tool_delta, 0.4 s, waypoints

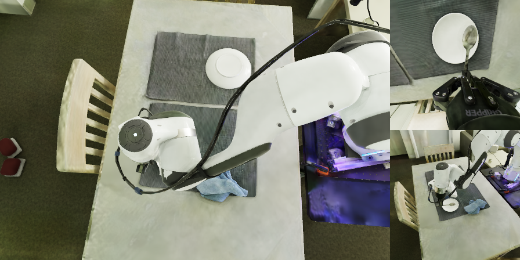R -164 771 125, -13 99 4, -26 1 -97, 12. Camera 838, 0 96 28, 100 0 0

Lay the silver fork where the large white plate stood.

R556382473504501535488
